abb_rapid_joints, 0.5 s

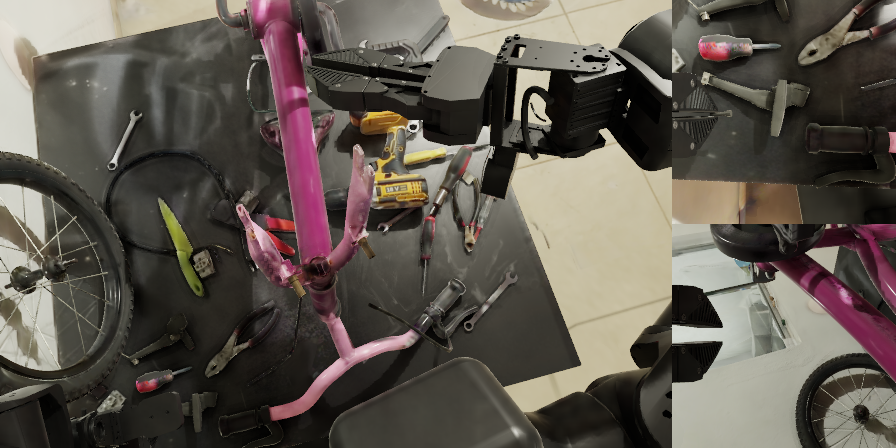R joints -91 -71 48 -124 38 -41 39, 447 -77 493, 69 67 -27, -62 74 26, 14. L joints 14 162 -28 -143 50 -4 -13, 223 342 69, 2 -1 -100, -99 15 -2, 3. Camera 150 44 971, 28 -13 -95, -42 -91 0
T_ROB_R: MoveAbsJ [-91.1,-71.0,48.4,-124.0,37.9,-41.3,39.2], vmax, fine, tool0;
T_ROB_R: g_MoveTo 13.6;
T_ROB_L: MoveAbsJ [14.1,162.1,-28.4,-143.4,49.6,-3.5,-13.2], vmax, fine, tool0;
T_ROB_L: g_MoveTo 3.5;

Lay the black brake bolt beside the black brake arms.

T_ROB_R: g_MoveTo 14.2;
T_ROB_L: MoveAbsJ [25.2,156.0,-23.8,-142.1,48.4,4.6,-6.5], vmax, fine, tool0;
T_ROB_L: g_MoveTo 0.0;
